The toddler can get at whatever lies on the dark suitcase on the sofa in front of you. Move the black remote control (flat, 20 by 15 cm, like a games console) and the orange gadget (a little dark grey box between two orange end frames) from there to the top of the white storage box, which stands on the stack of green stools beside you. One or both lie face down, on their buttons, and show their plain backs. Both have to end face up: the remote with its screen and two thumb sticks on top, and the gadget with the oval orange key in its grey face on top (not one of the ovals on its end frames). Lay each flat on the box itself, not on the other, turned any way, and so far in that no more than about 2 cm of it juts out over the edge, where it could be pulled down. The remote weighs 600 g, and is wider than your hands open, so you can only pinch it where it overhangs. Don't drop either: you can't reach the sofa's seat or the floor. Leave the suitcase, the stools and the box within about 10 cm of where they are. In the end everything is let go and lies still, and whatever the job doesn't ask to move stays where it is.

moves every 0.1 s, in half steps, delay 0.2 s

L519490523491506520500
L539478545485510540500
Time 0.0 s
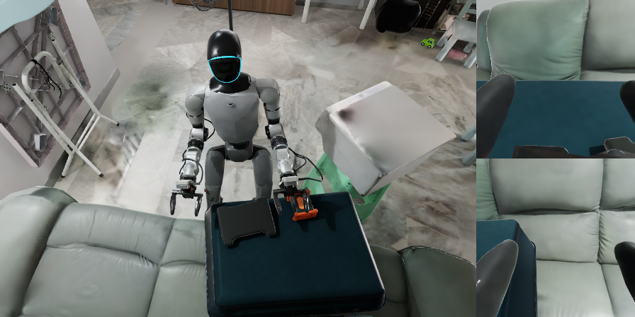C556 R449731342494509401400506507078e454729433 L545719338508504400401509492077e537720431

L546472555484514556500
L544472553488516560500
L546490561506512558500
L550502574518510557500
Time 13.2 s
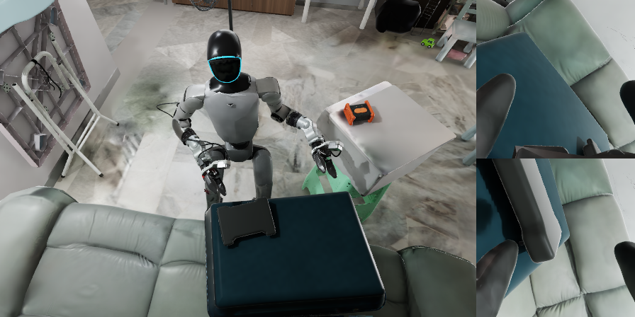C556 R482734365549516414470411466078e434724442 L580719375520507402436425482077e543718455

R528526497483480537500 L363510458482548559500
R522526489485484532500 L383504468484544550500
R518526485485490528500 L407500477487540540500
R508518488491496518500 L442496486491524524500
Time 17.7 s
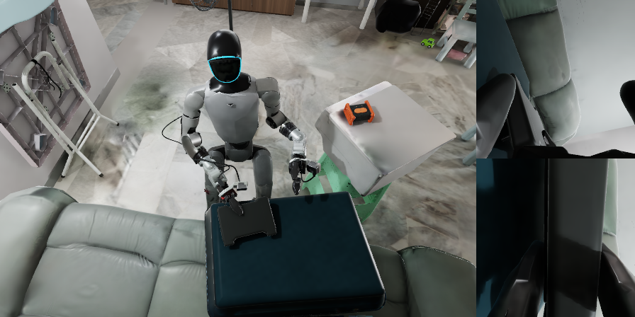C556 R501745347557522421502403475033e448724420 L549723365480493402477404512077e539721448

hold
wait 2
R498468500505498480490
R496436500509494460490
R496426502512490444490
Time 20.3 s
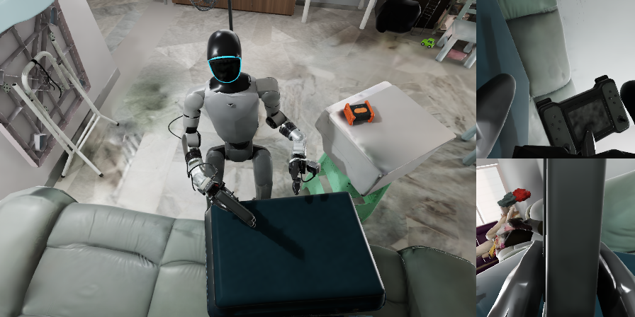C556 R493716345569477432440534428033e447724420 L549723365480493402477404512077e539721449

R500488500540490451490
R500490500538490449490
R502492500536490447490
R504492498536490445490 L454502487496524504500
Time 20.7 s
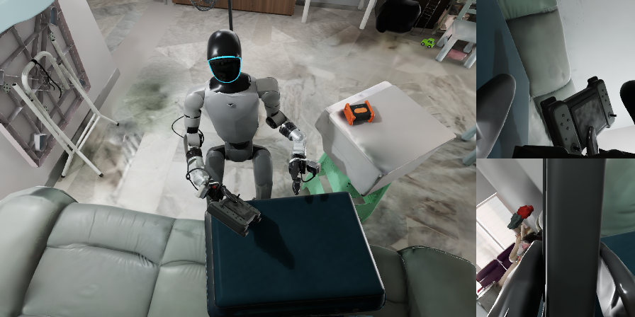C556 R493716343564479426455567442033e449724421 L549723365480493402477404512077e539721448

R504498496536490445490 L411502475490546508500
R506498498530488449490 L383508476490562510500
R508496500524488453490 L378514488492566512500
R506490502513490462490 L382510490494562512500
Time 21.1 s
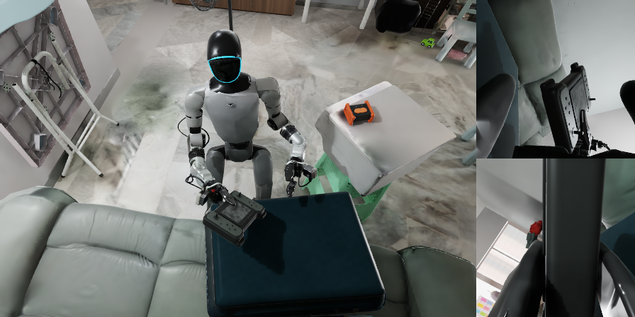C556 R493718341559481422478590462033e453725421 L540722363465487407482404521077e541720444

R506488504507492470490 L384506490496558512500
R506486506499492482490 L428506494500536506500
R508482508494494486490 L468508499502516502500
R508482508492494490490 L494506502
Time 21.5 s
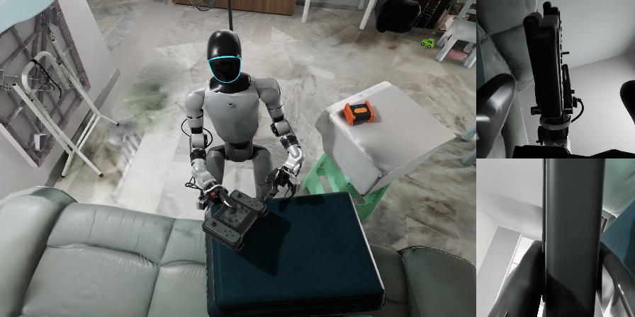C556 R493719340558482420494596474033e455725420 L520722360436478427498405530077e543718434

R506480508492494490490
R506482508492494492490
R506482508490494492490
R506484508492496494490
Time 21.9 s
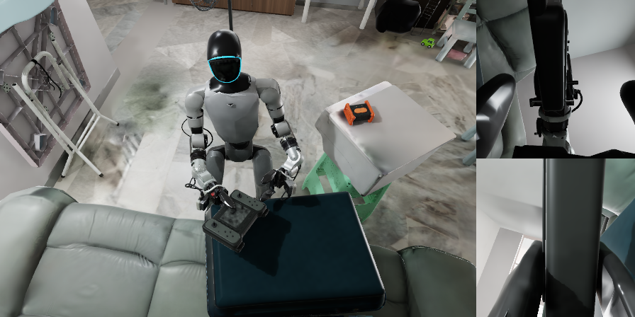C556 R493719340558482421496597475033e455725420 L518723361433479429500404529077e543718432

R506490506496498496490
R504496504
R502496502
hold
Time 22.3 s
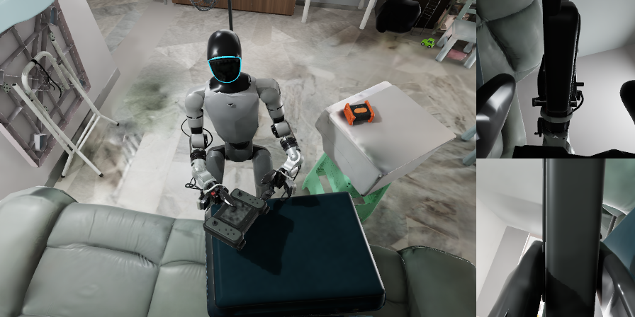C556 R494717341559478422499596472033e455725420 L518723360433479429500404529077e543718432

hold
L483494475
L465490455504500500500
L467496457
L471500465
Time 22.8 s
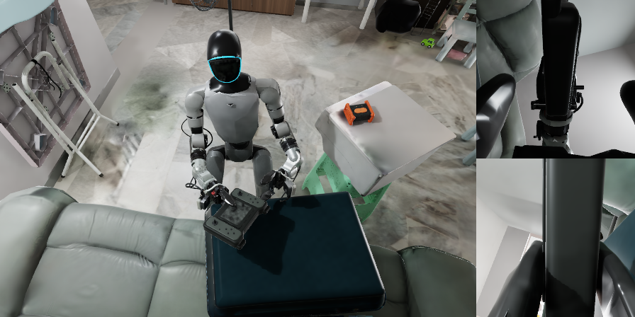C556 R494717341559477422500596472033e455725420 L516721358432478430500405530077e542718430

L473498467
L471496469
L481500481
L483500483
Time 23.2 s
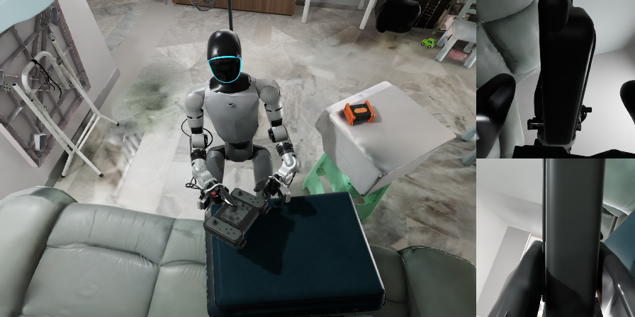C556 R494717341559477422500596472033e455725420 L510720351433479429500404529077e539717424

L483498483
L481498483
L482500487
L484500489
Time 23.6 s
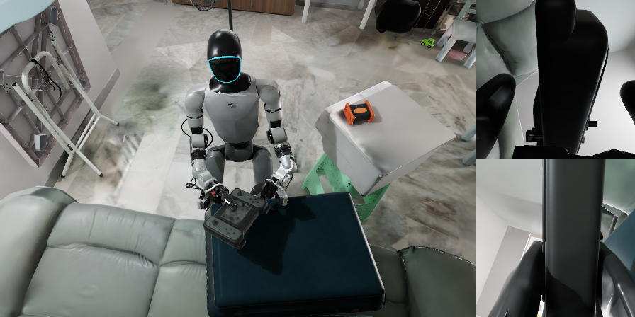C556 R494717341559477422500596472033e455725420 L508719348433479429500404528077e538716421

L484498489
L482498487
L484498489
L490500494
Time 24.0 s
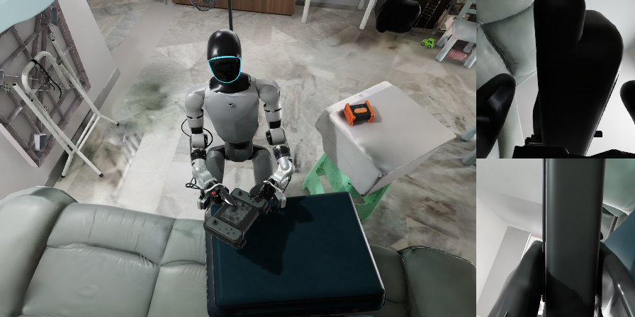C556 R494717341559477422500596472033e455725420 L506719346433479429500404528077e536715420

L494500500
L494500500500500500460
L494498500500500500460
L494498500500502500460
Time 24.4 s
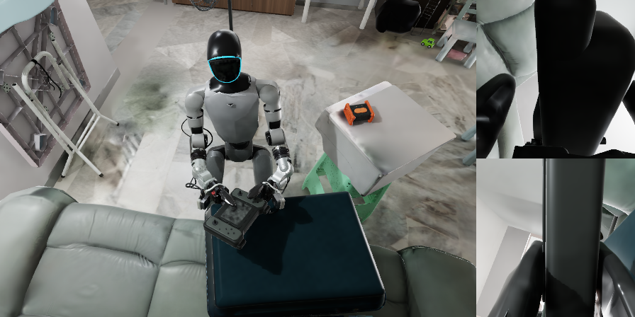C556 R494717341559477422500596472033e455725420 L505719345433480428500404528070e536715419

L496498500500502500460
L498500500500500500468
L498500502500500500468
L498500500500500500468
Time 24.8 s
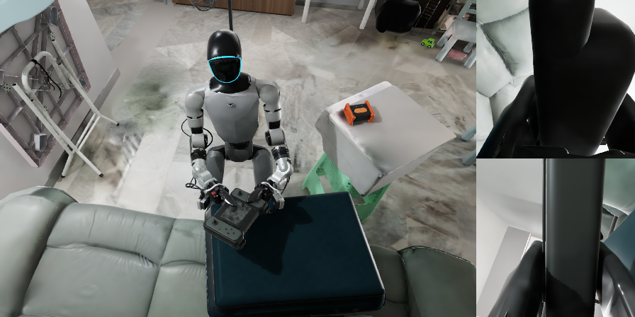C556 R494717341559477422500596472033e455725420 L505719344433480429500404528033e536715418

hold
hold
hold
hold
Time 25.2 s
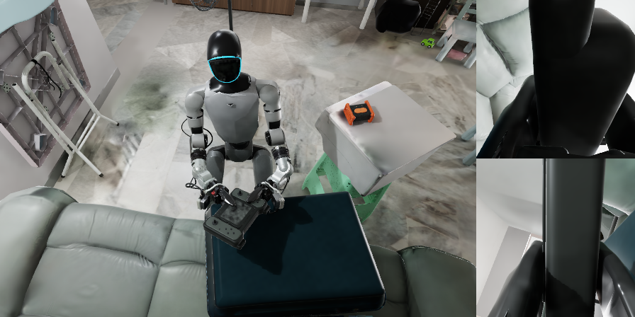C556 R494717341558477422500596472033e455725420 L505719345433480429499404528033e536715419

R500500500500500500540
R500500500500500500540
R500502500500500502538
R500510498502500502518 L500488502496502504490
R498516498 L502482500494502506490
R498518498506500504500 L502482500494500504490
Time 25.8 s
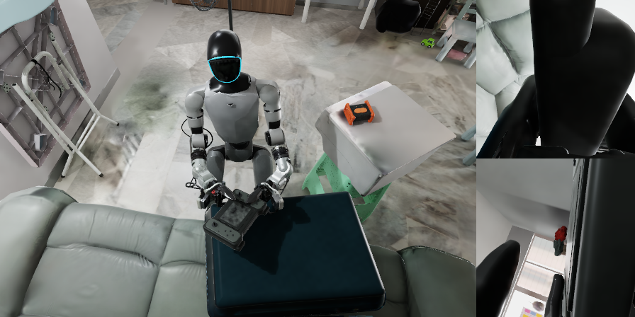C556 R494715342558474423502595469076e455725420 L504721345433484428497403524033e536715419

R498518500506500504500 L502482498494500504490
R498516500506500504500 L504482496494498502490
R498512500 L504488496
R498510500 L504490498
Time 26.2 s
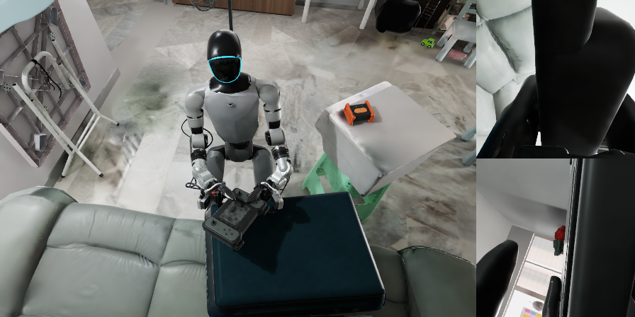C556 R494715341559474423501595469077e455725420 L504721345432482429498403525033e536715419

R498506500 L502492498
L500496498
hold
hold
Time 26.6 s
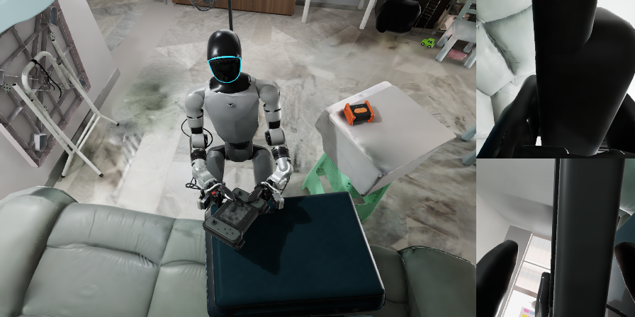C556 R494716341559476423501596471077e455725420 L504719345433481429499404527033e536715419

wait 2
R475510533
R452520567
R437512580 L506498500500498500490
R440496572492498496500 L514496498500494500490
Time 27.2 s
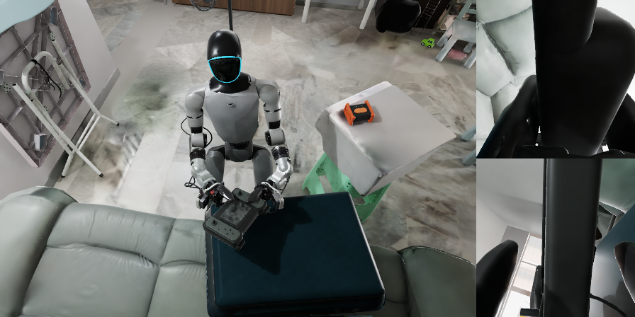C556 R491720345559479422499596473077e453726423 L504719345433481428499404527033e536715419

R440494562492498496500 L558486490500476500490
R438498556494498496500 L599480481500460502490
R459494535496500494500 L627474474502450502490
R480490515496500494500 L635472472502448500490
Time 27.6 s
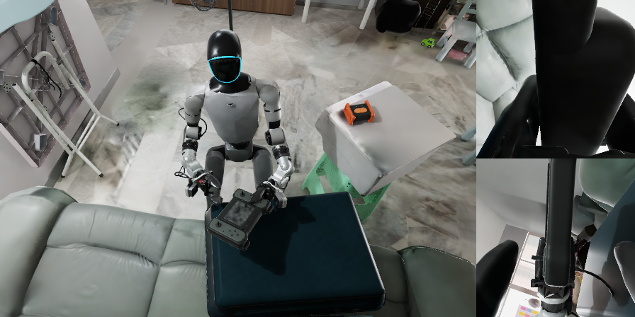C556 R480724358559479422498596472077e446729436 L509718344439481423497404526033e536716420

R494488504496500494500 L637476478504448500490
R496494502 L639480484504448498490
R496494500 L640482490506446498490
R496496500 L642482496506444498490
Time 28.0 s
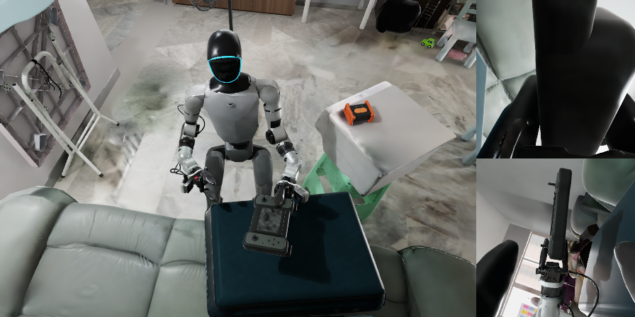C556 R476723361559477423500596471077e444728439 L529714339461482410491403523033e537717423

R496498500 L642482504506440500490
L642482510506438500490
L637482520506438500490
L635482526506438500490
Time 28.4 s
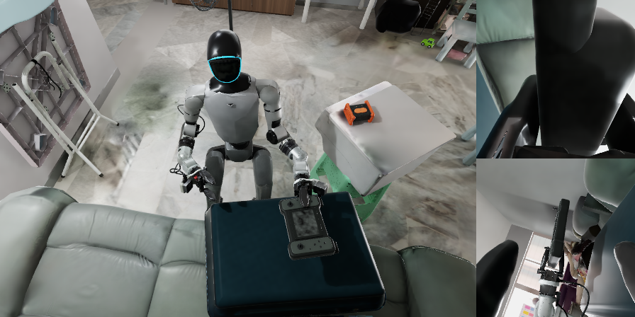C556 R476723361559475423501596470077e443728439 L555711338498486401485402515033e538717423

L627480534506438500490
L621480540506438498490
L614482550506438498490
L610482558506438496490
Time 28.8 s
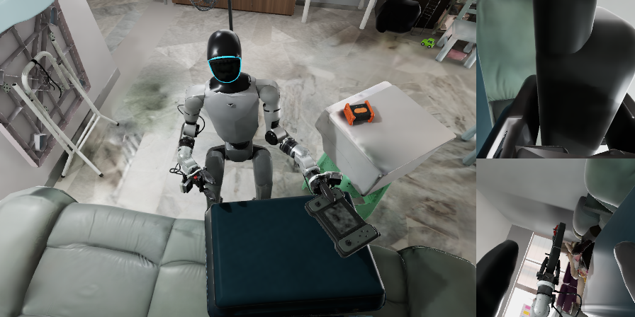C556 R476723361559475423501595470077e443728439 L578710342536489407487401506033e536717422

L600482563506438496490
L596482569506438496490
L588482579504438496490
L581482585506438494490
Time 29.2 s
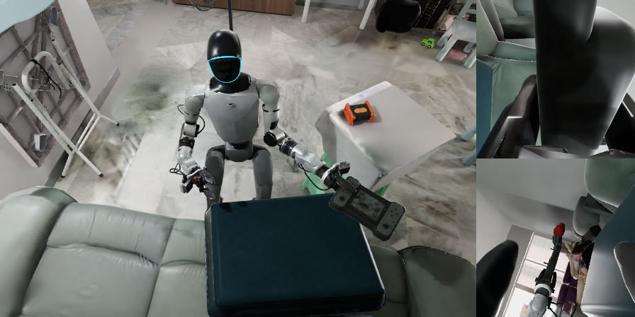C556 R476723361559475423501596470077e443728439 L597709352568494427491400501033e534716419

L573486590506438494490
L567484592506438494490
L561482598506438494490
L557478606506438490490
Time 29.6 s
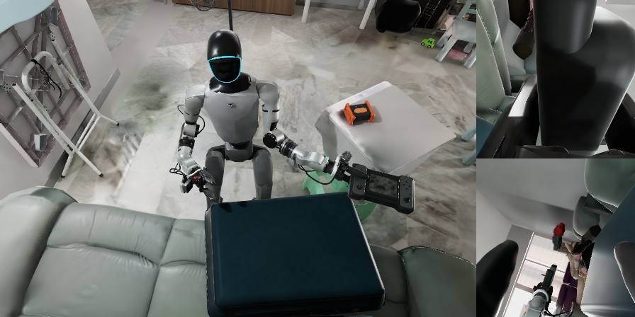C556 R476723361559475423501596470077e443728439 L610709367590498458497400499033e533714416

L548476614506438488490
L542476617506438488490
L532482615508440488490
L528484613510442488490
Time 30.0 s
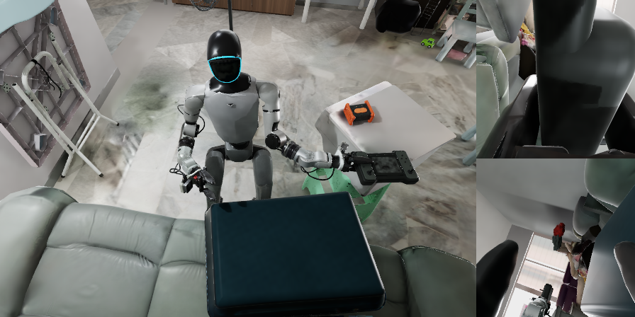C556 R476723361559475423501596470077e443728439 L619712386600502495502400502033e535710412

L519492589510452488490
L512498566510460488490
L509490530512480488490
L510478510514494488490
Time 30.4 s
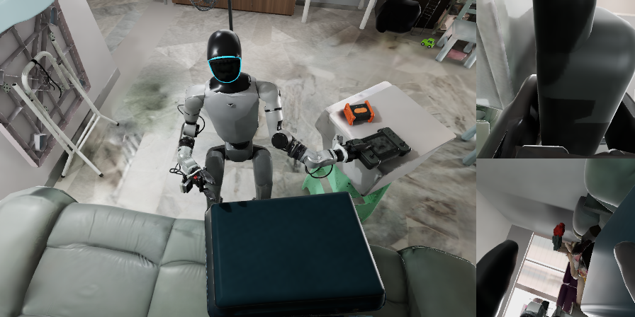C556 R476723361559475423501596470077e443728439 L622715404595504530503400504033e540706409

L512464498514502486490
L516454497513504482490
L516454499513504484490
L516456499513504484490
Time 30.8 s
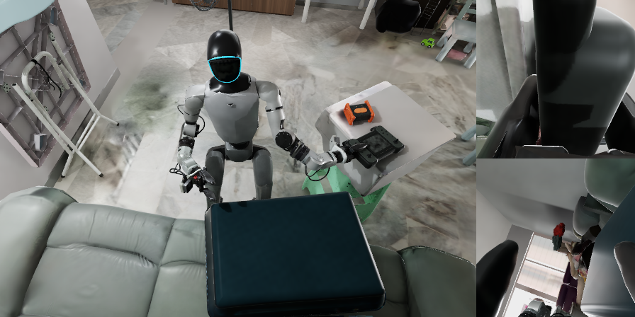C556 R476723361559475423501596470077e443728439 L621719407593506537505400503033e542704408

L512460496512504486490
L508472498508504490490
L504488498504502494490
L502496500
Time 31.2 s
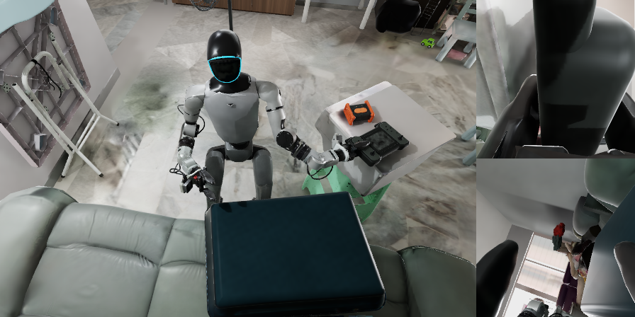C556 R476723361559475423501596470077e443728439 L623714407593499536499400499033e543703408

hold
L500504502
L500504502
L496518500
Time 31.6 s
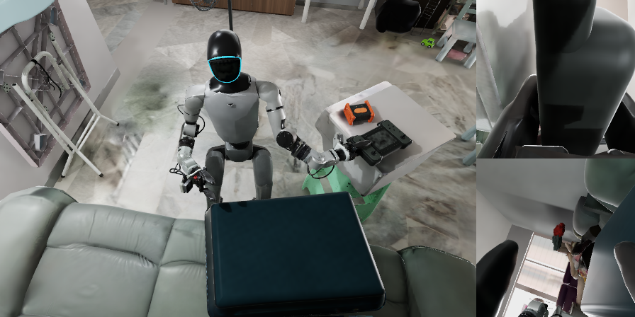C556 R476723361559475423501596470077e443728439 L623713407594496535497400497033e543704409

L494530498
L492536496
L494534496
L494526498
L498520498
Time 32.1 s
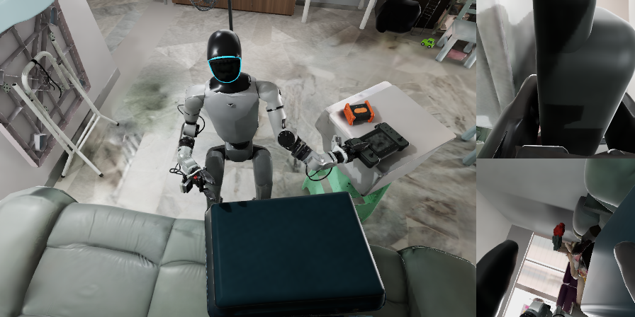C556 R476723361559475423501596470077e443728439 L622717407593497536497400498033e544703409

L498518498
L498520498
L498522498
L498520498
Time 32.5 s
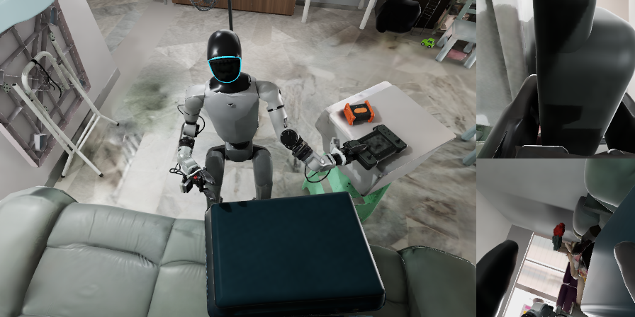C556 R476723361559475423501596470077e443728439 L622720407593496536497400498033e546702409

L498516498
L496512498
L498506498500500502528
L498504500500500502528
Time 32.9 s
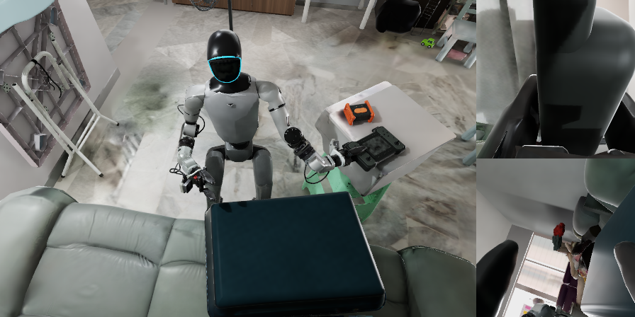C556 R476723361559475423501596470077e443728439 L622722406593496535497400498033e549700410

L498510498498500504523e494504500
L496518498498500508505
L496516498498502508500e494506500
L496516500498500506500e490508498
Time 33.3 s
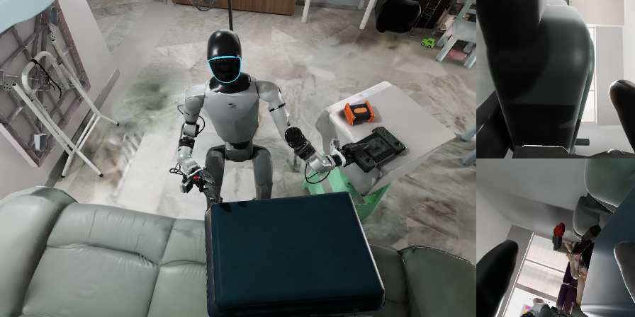C556 R476723361559475423501596470077e443728439 L622721406593494535494400497060e549700410

L498508504
L498512502
L496508498
L498508498
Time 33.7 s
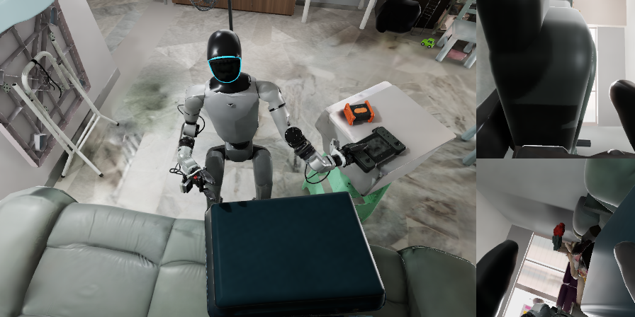C556 R476723361559475423501596470077e443728439 L622721406593495536495400498060e550700410

L500506500
hold
hold
hold
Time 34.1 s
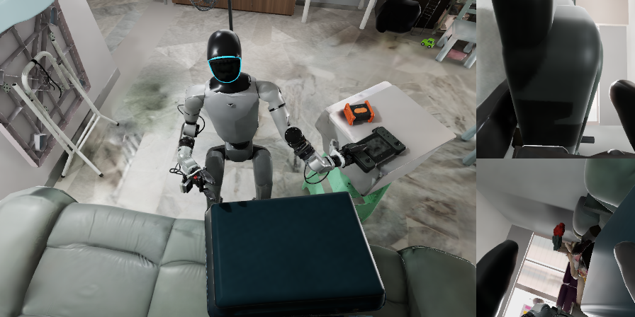C556 R476723361559475423501596470077e443728439 L622722406594496535496400498060e549700410

hold
L472502491500494500500
L443504480500488500500
L449504482500488502500
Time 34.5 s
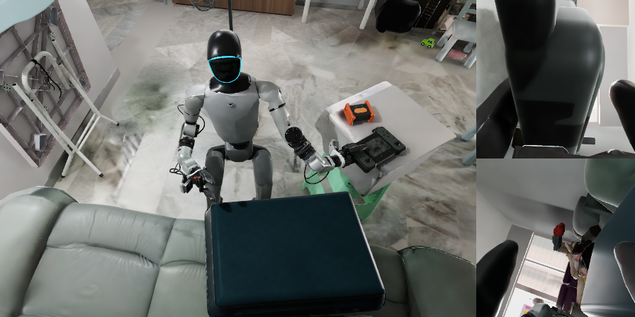C556 R476723361559475423501596470077e443728439 L621722406593496536496400498060e549700410

L444508484502486504500
L433510480500488504500
L449508482500492504500
L474506493e504494498
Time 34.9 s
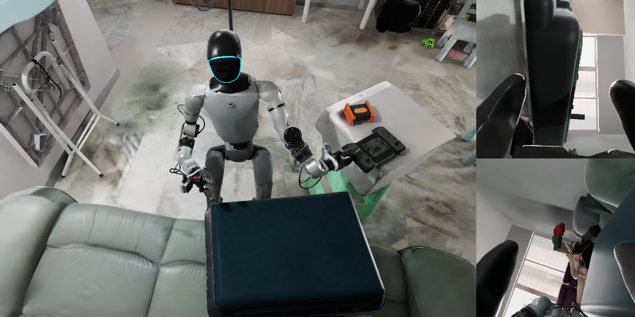C556 R476723361559475423501596470077e443728439 L612722403591496542496400498060e547698407

L494500500e516492505
L498498496e516492505
L498496496e516494505
L498498494e516494507
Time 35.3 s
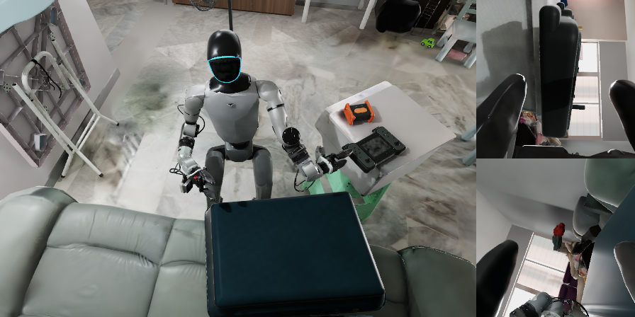C556 R476723361559475423501596470077e443728439 L608724402589497545498400498060e545698405

L498498494e516494507
L498502496e520496509
Le520496509
Le520496511
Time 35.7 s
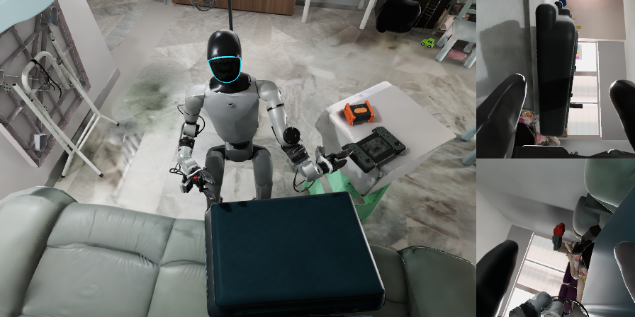C556 R476723361559475423501596470077e443728439 L607723402589497545498400498060e545697405

Le518498511
Le518500511
Le516502511
Le514502510
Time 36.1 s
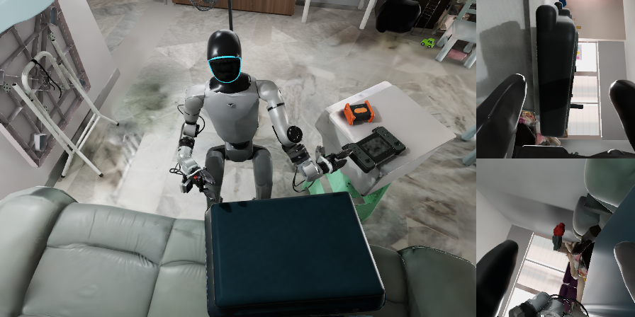C556 R476723361559475423501596470077e443728439 L607723402589497545497400498060e545697405

L500500496e512504510
Le512506510
Le514506510
Le514506510
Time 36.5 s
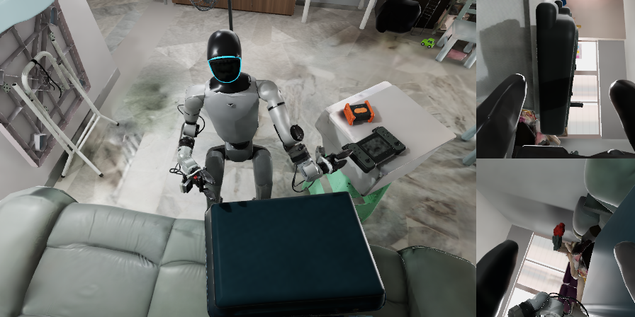C556 R476723361559475423501596470077e443728439 L607723401590497544497400498060e546696405

Le514506510
Le514506510
Le514508510
Le514508512
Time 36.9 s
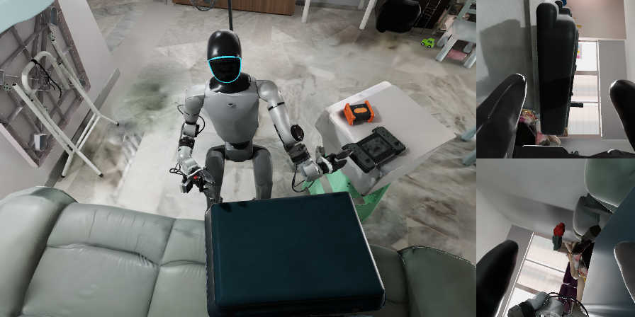C556 R476723361559475423501596470077e443728439 L607723401590497544498400498060e545696404

L498476486500506500500
L499452472500512500500
L515440482504512496500
L532450501506510494500
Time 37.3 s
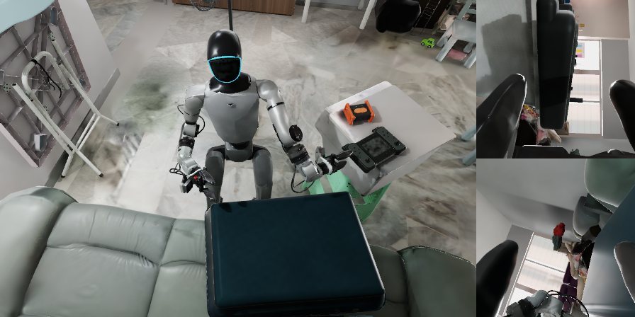C556 R476723361559475423501596470077e443728439 L606722399591500542499400500060e543694402

L544470511504510496500e492512502
L549482518502510496500e502522508
L555486522500508496500
L559488526
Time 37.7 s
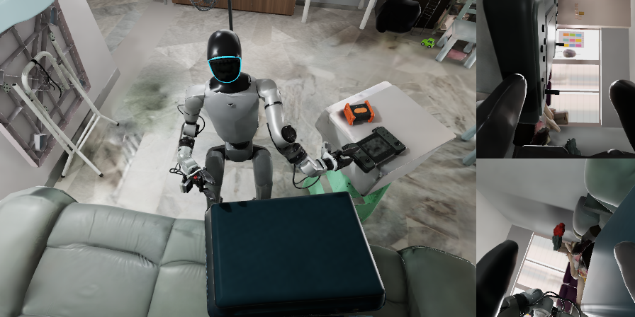C556 R476723361559475423501596470077e443728439 L611715398593498536499400498060e538690399

L561488530502504496500
L559488528502506496500
L553490524502508498500
L549490524502506498500
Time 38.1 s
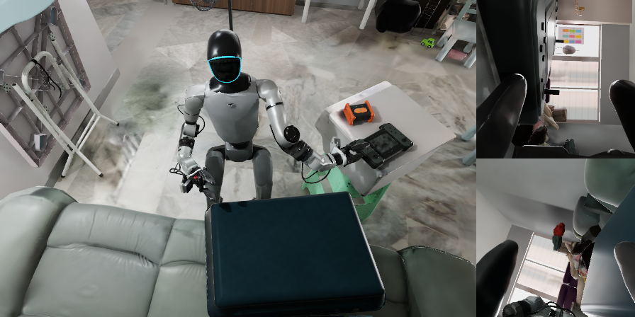C556 R476723361559475423501596470077e443728439 L621714403594498533498400499060e542693401

L528492515
L508492504
L486490494
L476490489
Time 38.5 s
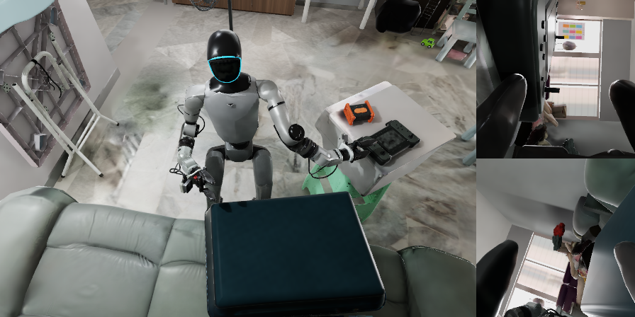C556 R476723361559475423501596470077e443728439 L628714406595498531498400500060e546694404

L474488489
L480486493
L484488495
L486488494
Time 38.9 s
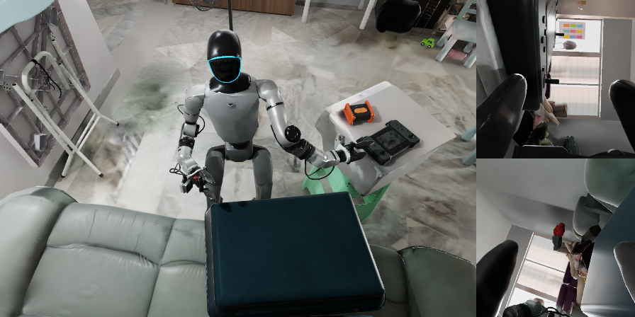C556 R476723361559475423501596470077e443728439 L624713404595499531499400500060e542693401

L486488494
L486488494
L486488494
L492488496
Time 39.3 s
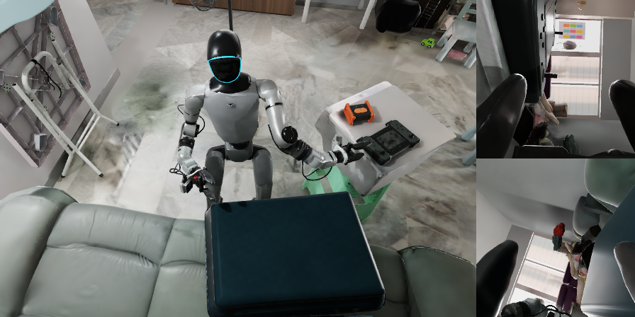C556 R476723361559475423501596470077e443728439 L621713403595499531499400499060e540693400

L498490498
L500490498
L500490498
L500490498
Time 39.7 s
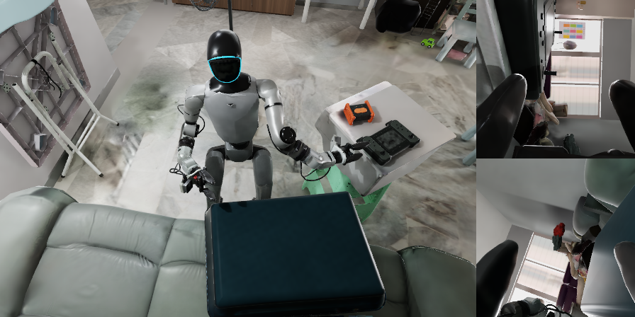C556 R476723361559475423501596470077e443728439 L620713402595499531499400499060e538692399

L500490498
L500492500
L500496500
hold
hold
